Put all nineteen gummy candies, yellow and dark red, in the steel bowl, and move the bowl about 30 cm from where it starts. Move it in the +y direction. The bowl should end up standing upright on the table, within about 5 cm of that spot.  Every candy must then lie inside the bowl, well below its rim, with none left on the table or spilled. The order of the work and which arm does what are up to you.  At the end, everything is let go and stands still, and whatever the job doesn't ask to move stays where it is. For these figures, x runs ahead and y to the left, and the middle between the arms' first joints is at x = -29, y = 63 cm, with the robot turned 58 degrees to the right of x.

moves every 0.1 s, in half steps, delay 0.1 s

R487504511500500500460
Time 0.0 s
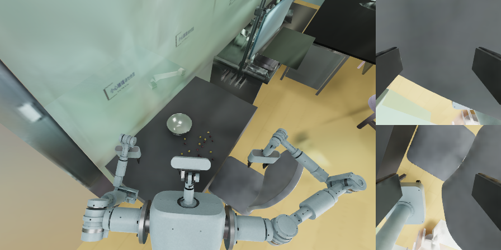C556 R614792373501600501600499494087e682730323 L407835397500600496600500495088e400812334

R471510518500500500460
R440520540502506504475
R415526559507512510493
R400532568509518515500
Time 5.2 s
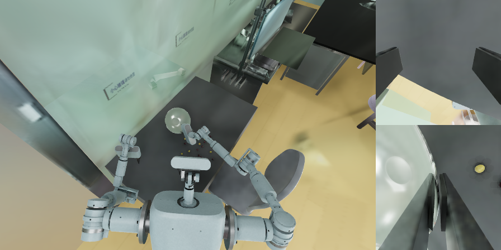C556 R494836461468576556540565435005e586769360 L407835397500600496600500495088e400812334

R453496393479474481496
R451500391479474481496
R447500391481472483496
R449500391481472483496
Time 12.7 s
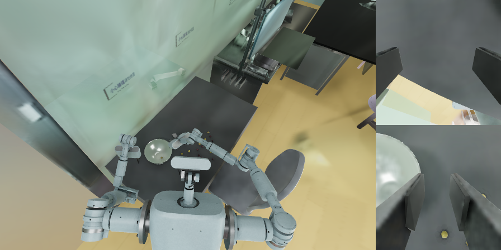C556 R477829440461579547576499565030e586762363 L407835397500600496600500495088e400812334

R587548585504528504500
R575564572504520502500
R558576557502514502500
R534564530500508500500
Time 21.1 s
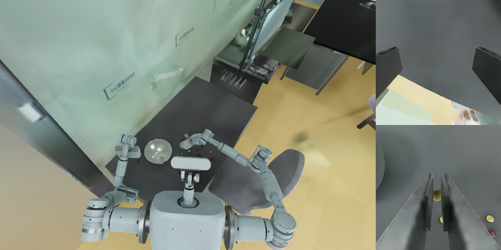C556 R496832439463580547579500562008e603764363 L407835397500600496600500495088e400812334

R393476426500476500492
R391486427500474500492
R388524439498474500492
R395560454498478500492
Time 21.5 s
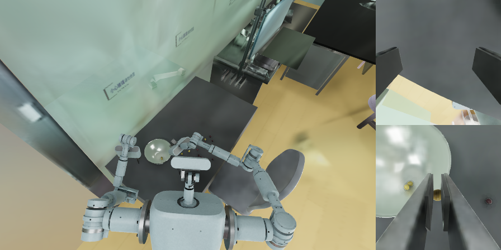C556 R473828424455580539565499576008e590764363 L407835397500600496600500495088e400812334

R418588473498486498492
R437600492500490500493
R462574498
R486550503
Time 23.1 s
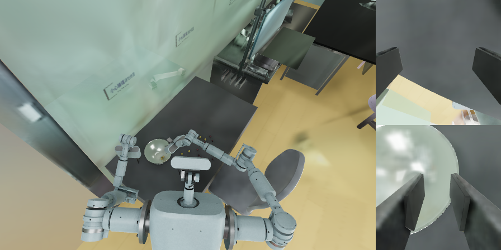C556 R469829428457583537566501575030e582761363 L407835397500600496600500495088e400812334

R617528571498528496500
R621534573496528496500
R616534569496528498500
R619534571496530498500
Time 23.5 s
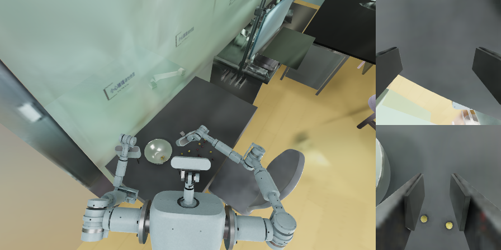C556 R493832444467584543580500560030e594761365 L407835397500600496600500495088e400812334

R619536571496530496500
R614536569496528496500
R608544565498524496500
R602550562498520498500
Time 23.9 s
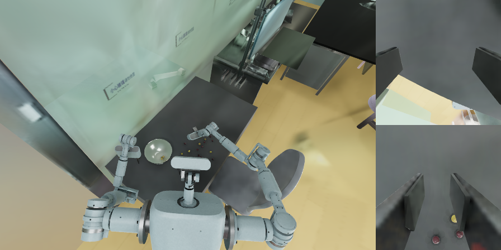C556 R521841460480586547592500539030e600761364 L407835397500600496600500495088e400812334

R566548538498510500500
R531540516
R510522505
R502506500
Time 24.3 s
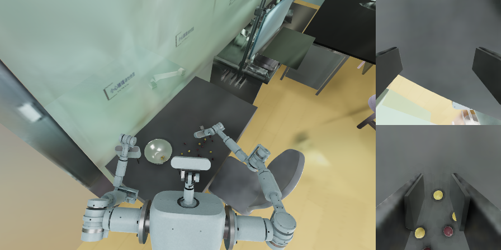C556 R533850468484586548594499533030e600763364 L407835397500600496600500495088e400812334

hold
hold
R500520498
R498540498
R498538496
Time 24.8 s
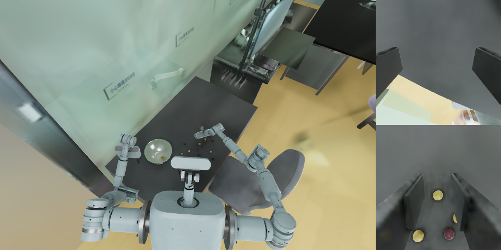C556 R533853468484586548594500533030e599764363 L407835397500600496600500495088e400812334

R498526498
R500512500500500498469
R500504498500500498469
R494484496500500500487
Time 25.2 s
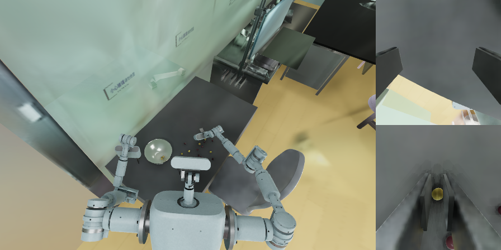C556 R533857468484586548594499533010e597766362 L407835397500600496600500495088e400812334

R492468493500500502493
R464452470500498502493
R439438450500494502493
R416440435500488506493
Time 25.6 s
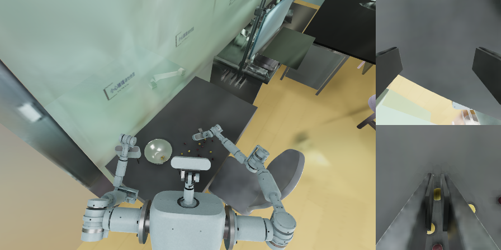C556 R527850462483587547594500534007e600765363 L407835397500600496600500495088e400812334

R409448427498488508493
R405456422498486508493
R403460422498486508493
R401462420498486508493
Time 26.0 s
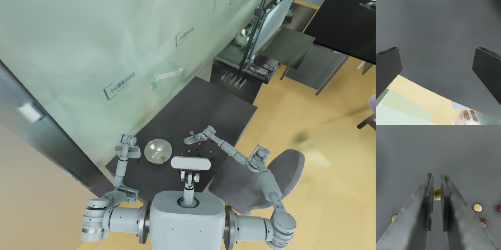C556 R508840447474586544591506542007e600764363 L407835397500600496600500495088e400812334

R403462422500486508493
R401462420498486508493
R403462422498486508493
R397470420499486510493
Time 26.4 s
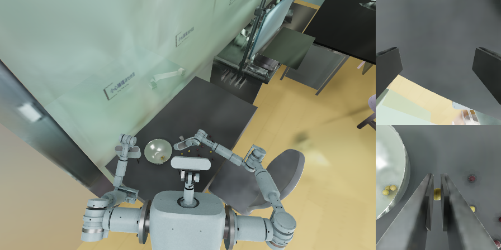C556 R487831430464584540585512551007e595764363 L407835397500600496600500495088e400812334

R393480420499486510493
R398520436498486508493
R397554448498486508493
R420582473498492504493
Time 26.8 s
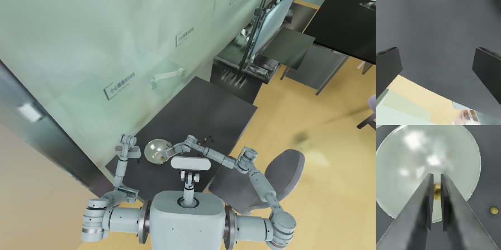C556 R464831416454582536578518560007e584767361 L407835397500600496600500495088e400812334

R439600490498494502493
R466574498
R488550501
R492524500
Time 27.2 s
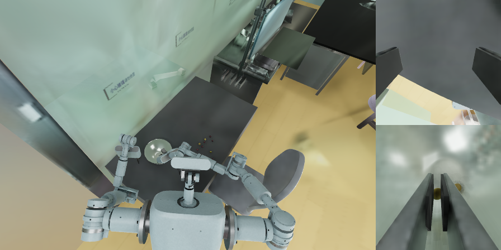C556 R455848414453582533576519562007e573773355 L407835397500600496600500495088e400812334

R496504500
hold
hold
R506482498500500500523
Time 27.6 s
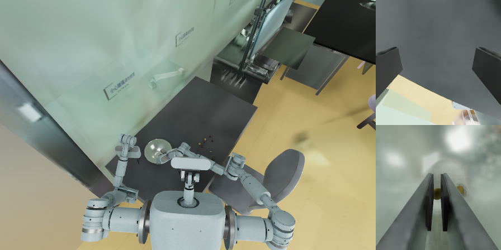C556 R453850415452581533576519563007e571773354 L407835397500600496600500495088e400812334

R512462493500500500523
R534424498502500498512
R555394507502500496500
R579414539504500492500
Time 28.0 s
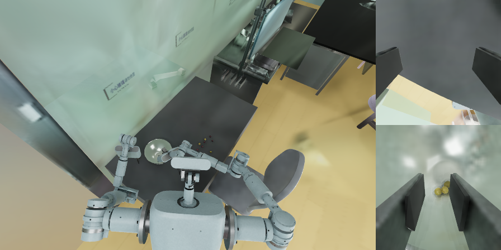C556 R458839413453582533576518562030e577770358 L407835397500600496600500495088e400812334

R598438568505500488500
R606482592505500486500
R600516600505500488500
R598540600505502486500
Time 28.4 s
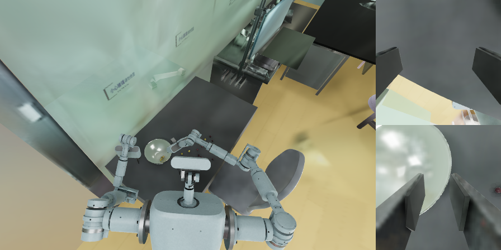C556 R478829428460585535576509564030e588762364 L407835397500600496600500495088e400812334

R594550598503500486500
R579570583501500488500
R569584572502502492500
R539568540
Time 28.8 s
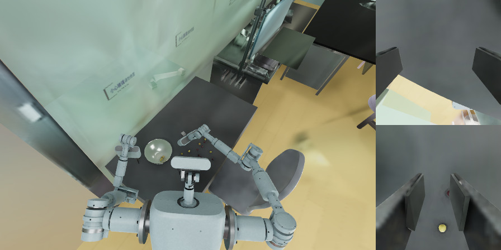C556 R497841448468587538577500564030e590762364 L407835397500600496600500495088e400812334

R515554513
R502526502
R502508498
hold
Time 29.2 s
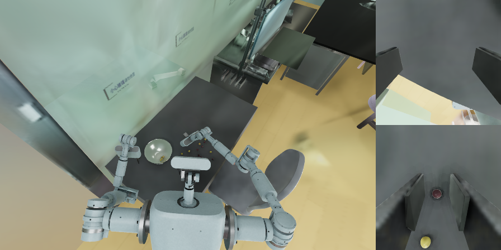C556 R500851451470587538577499564030e587765362 L407835397500600496600500495088e400812334

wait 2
R500520500
R500542500
R502536498
R500526496
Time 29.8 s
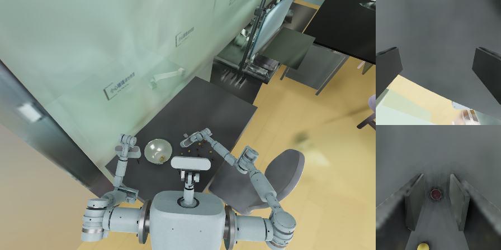C556 R500855451469587538577499564030e585766361 L407835397500600496600500495088e400812334

R498512498500500500470
R500506500500500500470
R500484500500500500487
R498466498500500500493
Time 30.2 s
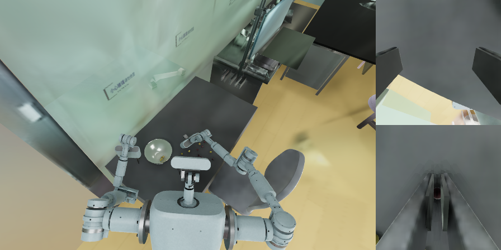C556 R500858451469587538577499564007e584768361 L407835397500600496600500495088e400812334

R487434487502498500493
R479406479502496500493
R458400461502488502493
R442412441504486504493
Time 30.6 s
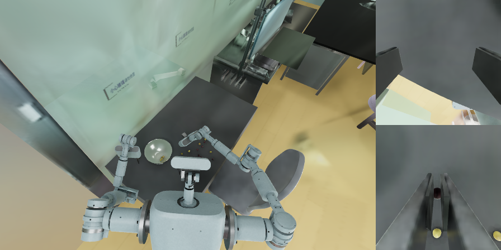C556 R496843446468587537576500565007e589763363 L407835397500600496600500495088e400812334

R429432428504486504493
R421448417504482504493
R413470413504482504493
R406488412504482504493
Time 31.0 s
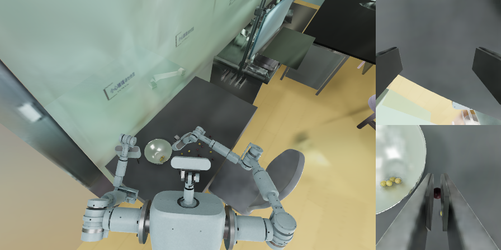C556 R483830433462586535569500573007e590760364 L407835397500600496600500495088e400812334

R408530430504482504493
R412564443502484504493
R430586466500490502493
R451600491500494500493
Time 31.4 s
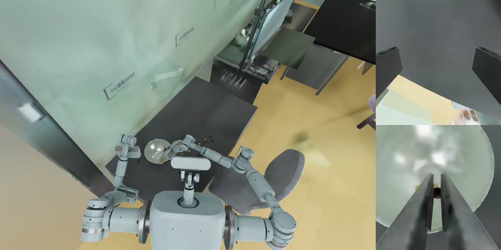C556 R462837418455583533558499581007e579765361 L407835397500600496600500495088e400812334

R470576498
R484548499
R492522500
R498506498
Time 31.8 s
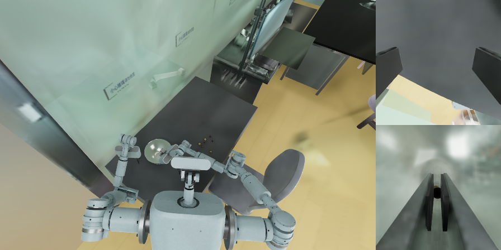C556 R456850418454583532556499583007e571770356 L407835397500600496600500495088e400812334

hold
hold
R504484498500500500523
R510468495500500500523
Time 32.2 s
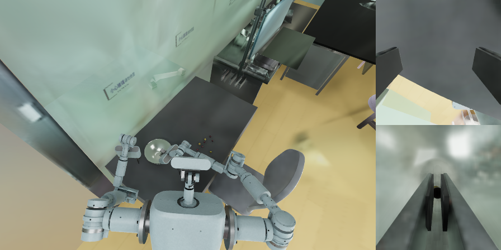C556 R456851417455583532556499583012e571770356 L407835397500600496600500495088e400812334

R528434494500502500512
R544408497500506500500
R571408518500510498500
R592418530498514498500
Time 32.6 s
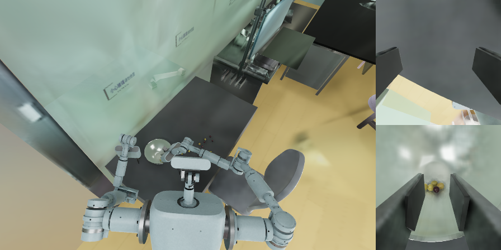C556 R463836415456584532559500581030e580766360 L407835397500600496600500495088e400812334

R607452550498518498500
R614486563498520496500
R612510567498520496500
R612522569498520496500
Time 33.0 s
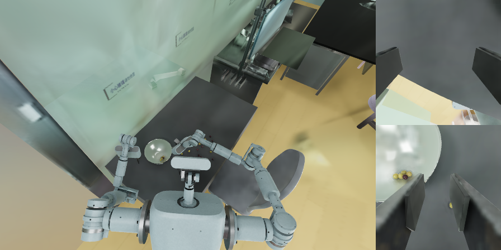C556 R486829426462585536569500572030e596761365 L407835397500600496600500495088e400812334

R613526571496520496500
R608526569496520498500
R610528569496520498500
R612528567496520496500
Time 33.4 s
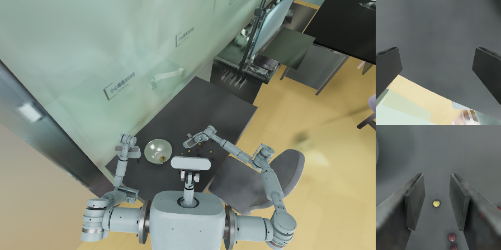C556 R509834441469587539579500561030e607761364 L407835397500600496600500495088e400812334

R610526567498520496500
R610528569498520496500
R610530569496520496500
R610530567496520498500
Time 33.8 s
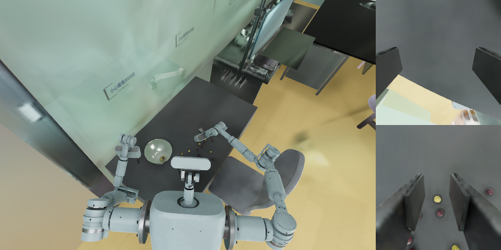C556 R532839456478589541587500549030e613761364 L407835397500600496600500495088e400812334

R600538562496516498500
R592546556498512498500
R556540535498506500500
R527534514
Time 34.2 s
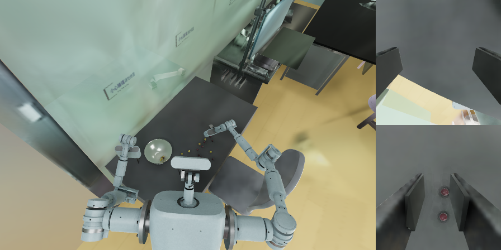C556 R553847468483590541592499540030e613761363 L407835397500600496600500495088e400812334

R508520505
R502506500
hold
hold
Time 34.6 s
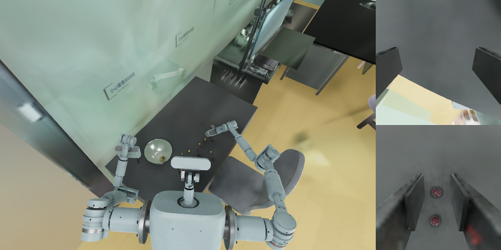C556 R555850470483590541592500539030e611762363 L407835397500600496600500495088e400812334

R498520500
R498542498
R498538496
R498524498
R498512500500500498470
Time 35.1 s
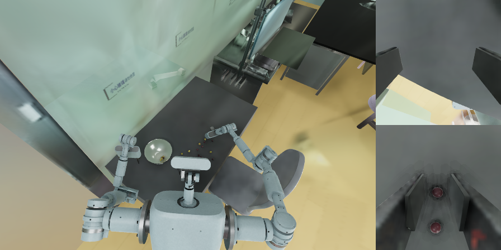C556 R555857469483590541592500539030e609764363 L407835397500600496600500495088e400812334

R500504498500500498470
R494484496500500500487
R490468495500500500493
R456452477502496500493
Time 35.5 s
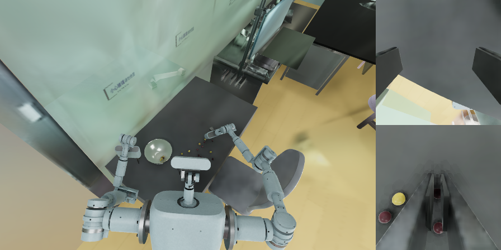C556 R553856468483590540592500539007e609764363 L407835397500600496600500495088e400812334

R426438462504492502493
R405448452504484504493
R395456446504480502493
R388462443504480502493
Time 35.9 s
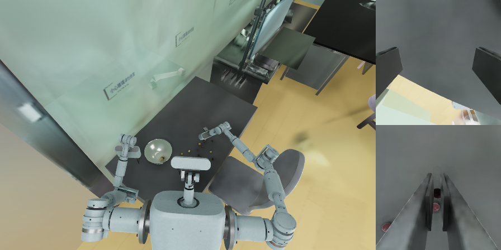C556 R537845460479589541589500546007e611763363 L407835397500600496600500495088e400812334

R386466441504480504493
R384468439502480504493
R386468441502482504493
R382466439504480504493
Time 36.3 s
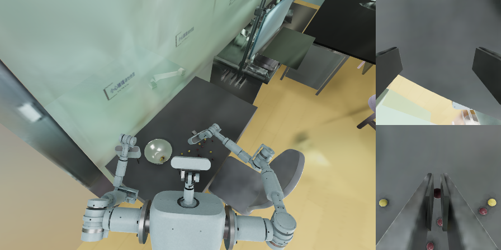C556 R513838447471587539581501559007e605762364 L407835397500600496600500495088e400812334

R386468441504480502493
R388468441504480502493
R382466437504480504493
R382474437504480504493
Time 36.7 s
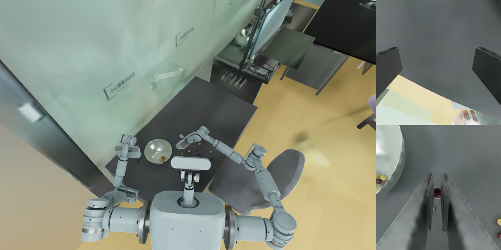C556 R488832435464586537572501570007e594761364 L407835397500600496600500495088e400812334

R384482439504480504493
R390518443504480504493
R399552446502482504493
R433588460500488502493
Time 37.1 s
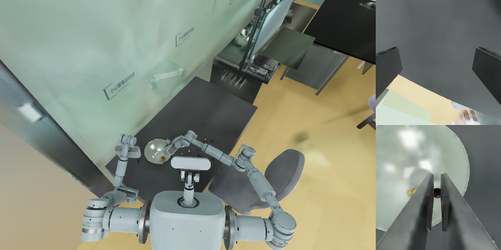C556 R464831423456583534560499580007e580762362 L407835397500600496600500495088e400812334

R460606474500492500493
R485580487
R493552490
R498524498
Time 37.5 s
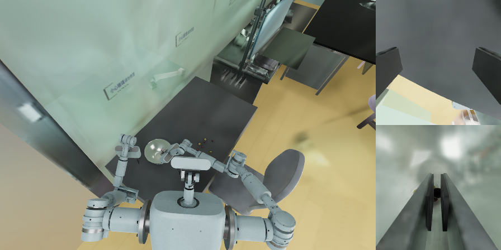C556 R457850419455583532556499583007e571770356 L407835397500600496600500495088e400812334

R500506498
hold
hold
R500484500500500500523
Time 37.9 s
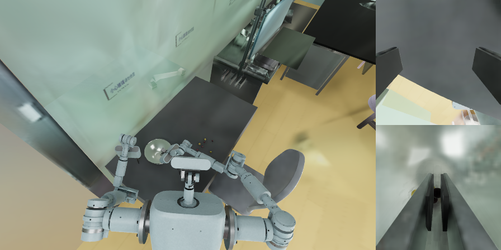C556 R457851419455583532556499583007e571770356 L407835397500600496600500495088e400812334

R500466500500500500523
R512430507500504500512
R525400515
R556404533500510498500
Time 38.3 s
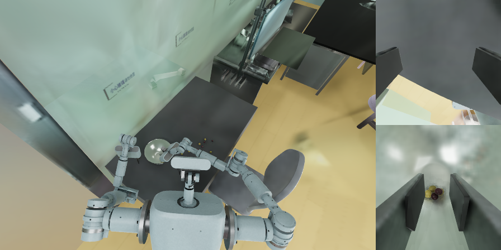C556 R459841419455584532557500582030e574767358 L407835397500600496600500495088e400812334

R585424547496516496500
R608464560496520494500
R616498565496520494500
R618518561494520494500
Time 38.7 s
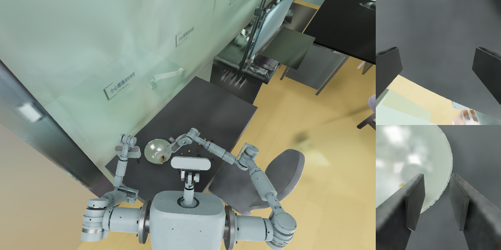C556 R477828428462586534567500575030e586760364 L407835397500600496600500495088e400812334

R618528561494520494500
R616530561494520494500
R618530561494522494500
R618530559494522494500
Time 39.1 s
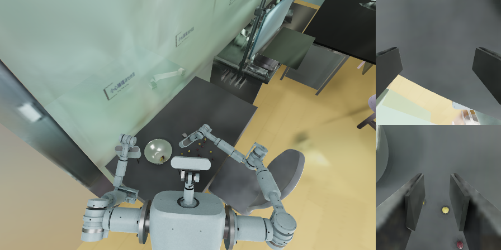C556 R501835440470589535577501564030e597760365 L407835397500600496600500495088e400812334

R616530557494520494500
R616532559494520494500
R612532557494520494500
R607540552496516496500
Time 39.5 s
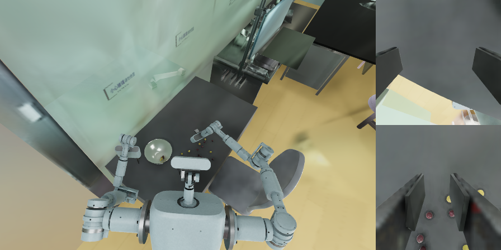C556 R526841453479592534586500552030e604760365 L407835397500600496600500495088e400812334

R595546546498512496500
R560542528498508498500
R529536514
R510520503
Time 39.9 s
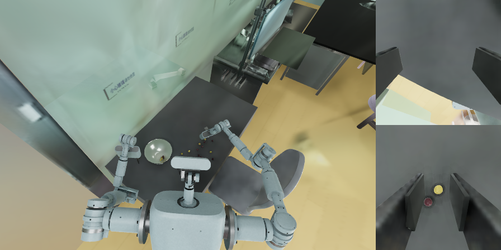C556 R543849462484592534589499545030e606761364 L407835397500600496600500495088e400812334

R502506500
hold
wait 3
R498520500
R496538502
